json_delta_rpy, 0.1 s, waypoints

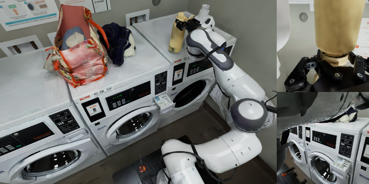R 684 -460 246, 100 -2 3, 2 100 0, 69. Camera -5 204 642, 56 -29 -78, -46 -89 0

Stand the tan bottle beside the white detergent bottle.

{"arm": {"position": {"x": 0.9, "y": -0.7, "z": -8.2}, "rotation": {"roll": 0.3, "pitch": -0.8, "yaw": 0.4}, "grip": 0.34}}
